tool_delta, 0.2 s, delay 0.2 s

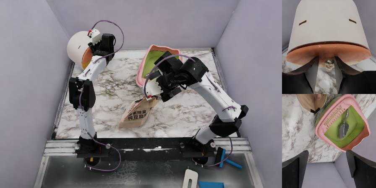R 103 625 402, -31 90 29, -50 -42 76, 80. L -305 718 724, -70 27 66, 68 0 73, 34. Camera 951, -1 87 49, 100 2 0

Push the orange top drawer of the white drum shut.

R500500500500500500501 L490504511501500503501
